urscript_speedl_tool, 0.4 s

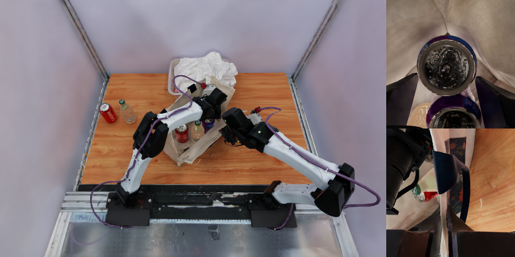R 110 765 429, -14 74 66, 57 60 -56, 5. L 52 884 596, 1 75 66, 100 1 -3, 80. Camera 970, -1 87 50, 100 2 0

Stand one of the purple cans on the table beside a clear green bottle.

speedl(in_tool([0.000, 0.000, 0.000, 0.00, 0.00, 0.00]), a=5) # right
rq_move(255) # right
speedl(in_tool([0.021, 0.001, 0.020, -0.05, 0.01, 0.05]), a=5) # left
rq_move(39) # left
